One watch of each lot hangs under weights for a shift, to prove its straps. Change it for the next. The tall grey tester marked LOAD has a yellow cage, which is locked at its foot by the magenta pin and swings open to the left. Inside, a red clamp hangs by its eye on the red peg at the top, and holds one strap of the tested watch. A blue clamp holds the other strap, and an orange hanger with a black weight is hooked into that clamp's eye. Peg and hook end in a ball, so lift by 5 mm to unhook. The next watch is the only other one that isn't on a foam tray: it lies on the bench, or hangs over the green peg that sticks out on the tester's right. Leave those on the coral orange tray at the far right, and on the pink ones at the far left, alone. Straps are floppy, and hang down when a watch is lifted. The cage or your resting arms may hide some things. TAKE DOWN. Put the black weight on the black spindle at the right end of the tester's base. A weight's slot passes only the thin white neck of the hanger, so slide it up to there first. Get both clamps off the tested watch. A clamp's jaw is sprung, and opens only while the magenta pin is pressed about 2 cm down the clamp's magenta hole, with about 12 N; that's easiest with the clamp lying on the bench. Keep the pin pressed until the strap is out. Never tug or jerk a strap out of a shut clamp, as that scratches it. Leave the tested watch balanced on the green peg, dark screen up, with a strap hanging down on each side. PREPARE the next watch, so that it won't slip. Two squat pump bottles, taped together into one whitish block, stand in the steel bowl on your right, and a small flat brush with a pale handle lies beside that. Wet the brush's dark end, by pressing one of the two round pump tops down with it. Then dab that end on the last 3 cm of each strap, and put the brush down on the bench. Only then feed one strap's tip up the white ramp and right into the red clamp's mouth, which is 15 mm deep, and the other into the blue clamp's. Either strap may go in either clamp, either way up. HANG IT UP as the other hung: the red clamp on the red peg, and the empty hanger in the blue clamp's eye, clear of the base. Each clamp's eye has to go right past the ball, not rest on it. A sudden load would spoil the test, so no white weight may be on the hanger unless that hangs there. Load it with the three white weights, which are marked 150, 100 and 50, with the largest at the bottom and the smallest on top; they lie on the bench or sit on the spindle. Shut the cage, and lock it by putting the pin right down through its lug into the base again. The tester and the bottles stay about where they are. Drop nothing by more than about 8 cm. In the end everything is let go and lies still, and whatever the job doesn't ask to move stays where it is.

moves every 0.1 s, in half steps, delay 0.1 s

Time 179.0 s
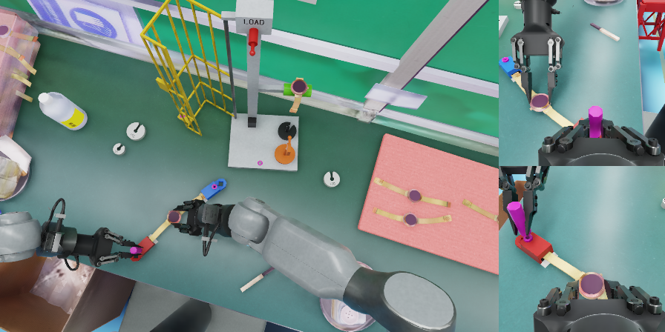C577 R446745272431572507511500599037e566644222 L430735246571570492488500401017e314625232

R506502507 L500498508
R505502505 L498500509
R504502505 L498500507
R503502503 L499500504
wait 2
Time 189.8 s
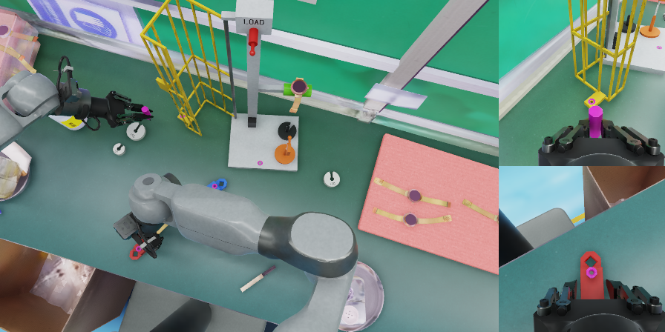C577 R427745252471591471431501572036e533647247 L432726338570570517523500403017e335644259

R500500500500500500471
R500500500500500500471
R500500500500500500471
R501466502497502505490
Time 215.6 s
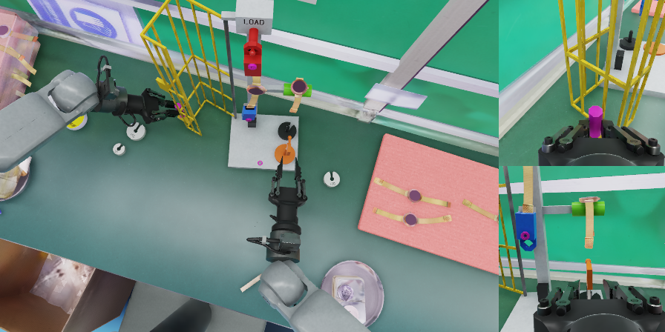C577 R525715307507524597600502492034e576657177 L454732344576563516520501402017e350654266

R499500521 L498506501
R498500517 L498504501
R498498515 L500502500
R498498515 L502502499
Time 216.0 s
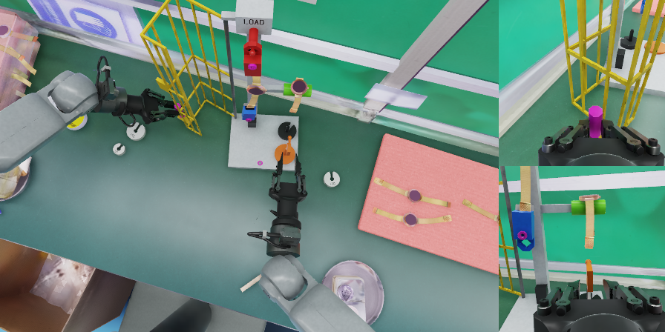C577 R526716310507524597600502492034e576658178 L453733344576563516520500402017e350654266

R498498515 L502504499
R498500515 L500504500
R497500511
R498498507
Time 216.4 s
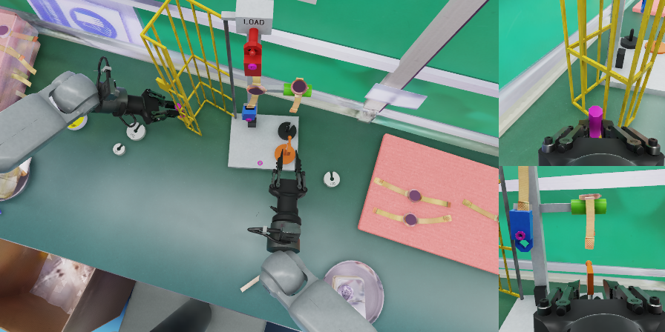C577 R526716312507524597600502492034e575659179 L453733344576563516520500402017e351654266

R497496505
R497496503
R497496503
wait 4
R500500500500500500465 L500510500
R500500500500500500465 L500518500
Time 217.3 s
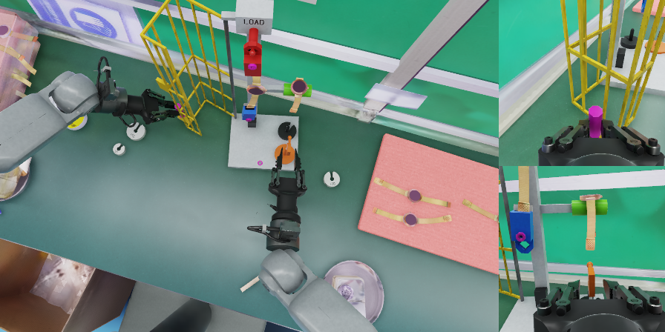C577 R525716313507524597600502492029e575659180 L453734344576563516520500402017e351654266

R484484500498500499477 L499524498
R465466499496500499493 L500522500
R438466502494500502493 L500514500
R424478504495500504493 L498504501
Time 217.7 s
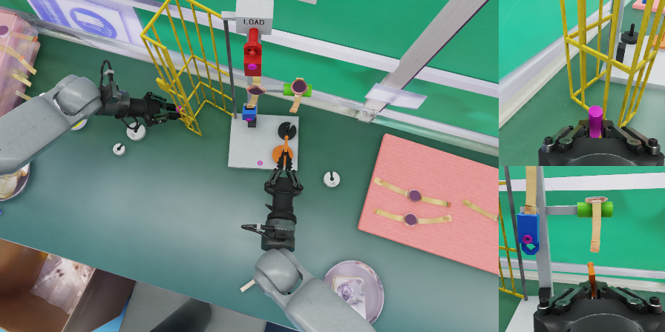C577 R522713313509527596600500491008e574660181 L453738344576563516520500402017e352656266

R428488503495498504493 L499500502
R432492502495498504493
R440492502494500502493
R442494499
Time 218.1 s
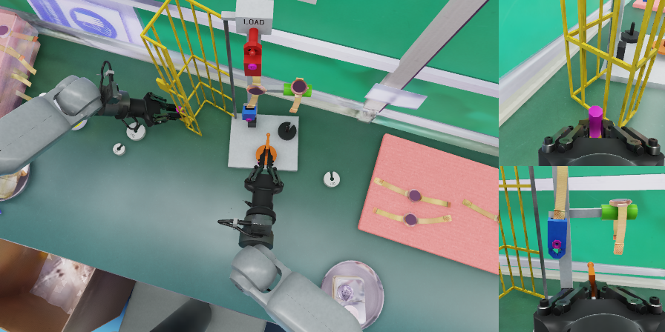C577 R510711313509531594600500490008e571665187 L453738344576563516520500402017e352656266

R451494501497498503493
R466498499
R479494508
R487498514
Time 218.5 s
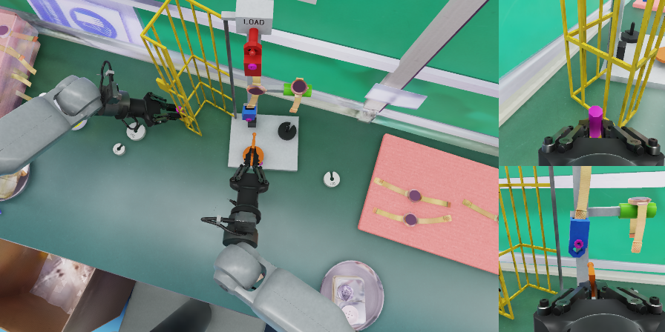C577 R502711314508534594600501491008e567668191 L453738344576563516520500402017e352656266

R490498515
R494498514
R495498512498500501493
R495498512
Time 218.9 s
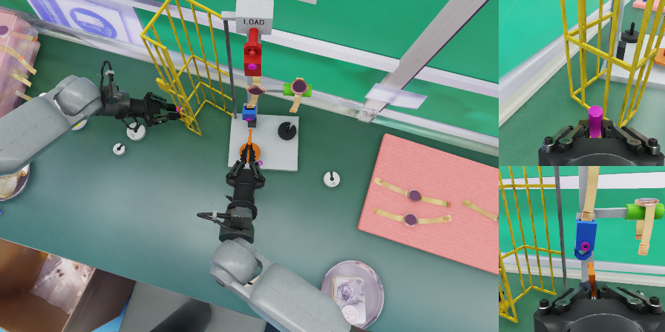C577 R500711316508534594600501491008e566669194 L453738344576563516520500402017e352656266

R495496512
R495498512
R498500509
R499498504
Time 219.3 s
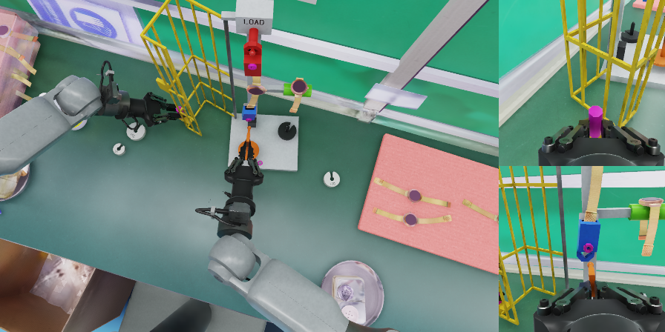C577 R499710318508535593600501491008e565670195 L453738344576563516520500402017e352656266

hold
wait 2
R497494513498492501493 L500500500500500500518
R497488526496484501493 L500500500500500500518
R510486530500490500493 L487488497500500500515
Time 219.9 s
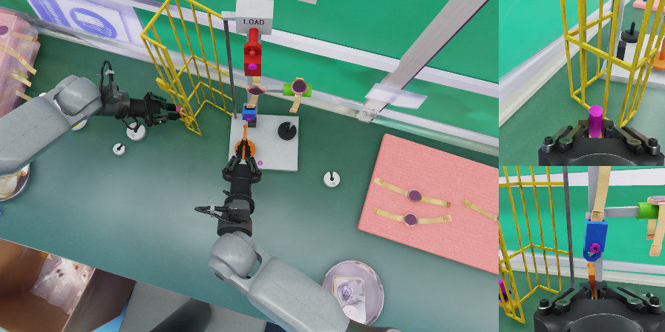C577 R497711319505536593600502494008e565669196 L453738344576563516520500402018e352656266

R516490527 L475476492500500500505
R508500523 L458462491
R502498522 L454452490
R499498521 L446460484500492500500
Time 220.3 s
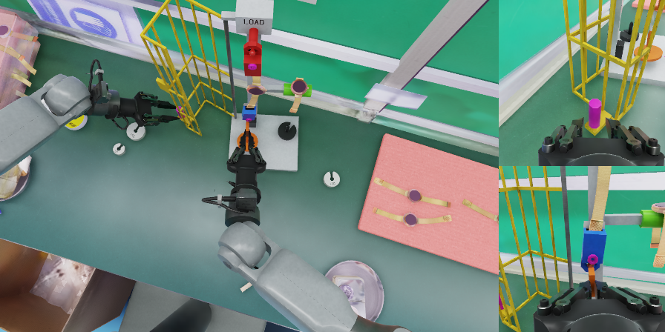C577 R498709324501536593600502499008e566667197 L448735343575564516521500402033e348654265

R499498519 L440474477499484502500
R500498515 L457486472498490501500
R500498516 L460500467498484501500
R501500518 L452508468499474502500
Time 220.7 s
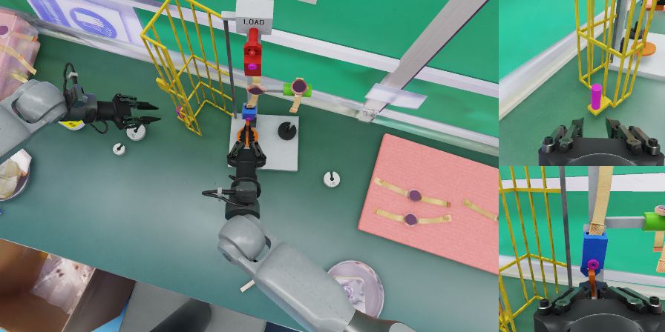C577 R498709328501536593600502498008e565667199 L436729340573565522528500404033e337648258

R502500514 L462512467497482503500e463498456
R502500506 L468508467496482501500e468498459
R501502502 L454506469499474502500
R500502500 L459510472497482503500
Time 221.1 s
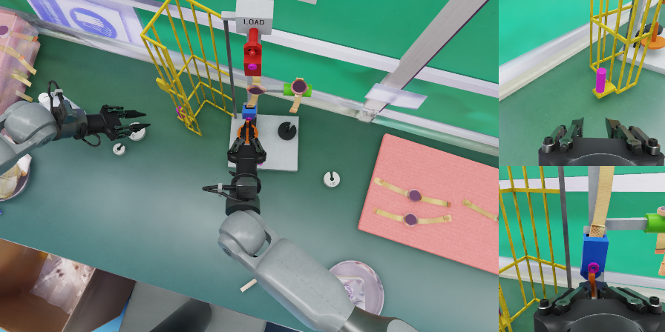C577 R499709330501536593600502498008e565667200 L426731335566567535547500412033e328647248

R500504500 L471508471498484501500
R500504500 L467506476499480502500
R500504500 L461512469497482503500
L483502482498490501500
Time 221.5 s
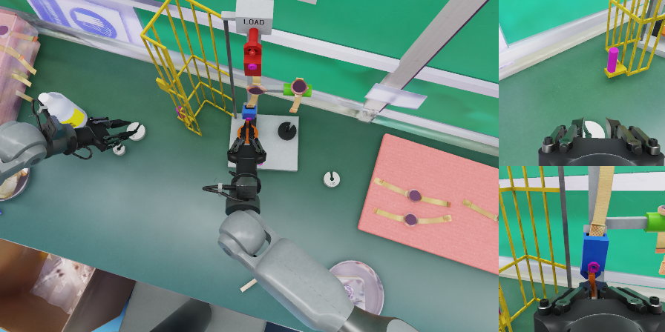C577 R499709330501536593600502498008e565667200 L418734331559569543558501419033e323643242

L485502483498492501500
R500502500 L482502486500490500500
L481506484498490501500
R500502500 L488504487498492501500
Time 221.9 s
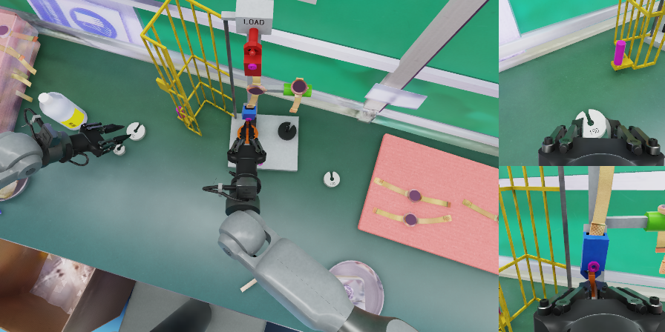C577 R499710330501536593600502498008e565667200 L413735329554569548566501424033e320640238

L491502490
L489502491500496500500
L490502492498494501500
R500502500 L493502489
